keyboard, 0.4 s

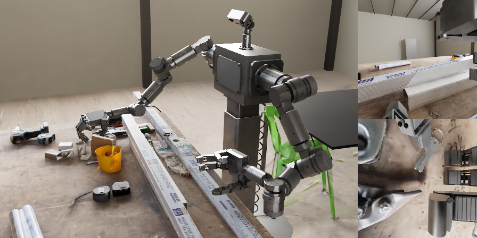R -472 853 2034, -9 99 -12, 100 9 -3, 32, tips -59 -70 133, -66 -110 132, -43 -127 131, -6 -90 65. L 115 731 1373, -88 36 -32, -44 -32 84, 129, tips -62 47 147, -95 192 126, -74 219 119, -11 105 32. Camera 861, 0 34 94, 100 0 0

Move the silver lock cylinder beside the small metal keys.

R> f2 s1 x4 thumb -1 -4 -3 index 2 5 -4 middle 2 6 -4
